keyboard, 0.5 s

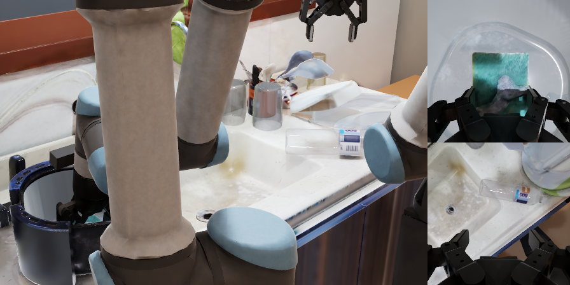R 263 324 1321, -2 100 2, 100 2 4, 85. L -233 609 966, -17 97 17, 72 1 69, 67. Camera 636, 0 40 92, 100 0 0

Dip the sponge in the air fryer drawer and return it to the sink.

L> f4 s1 x40
